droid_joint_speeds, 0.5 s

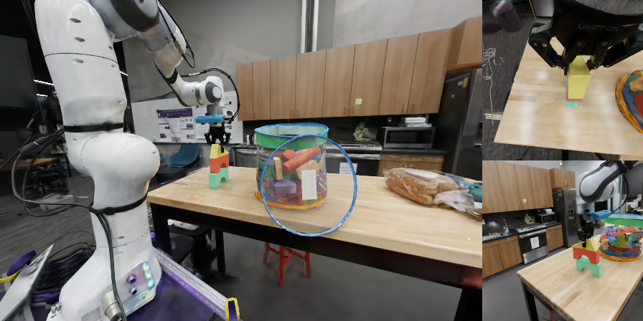R joints 3 -6 10 -125 1 121 -1, 505 121 176, 0 0 -100, 25 -97 0, 44. Camera -163 -468 308, 81 55 -21, 55 -83 -4

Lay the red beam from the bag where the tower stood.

[0.00, -0.08, 0.00, 0.20, 0.01, -0.28, -0.01, 0.33]
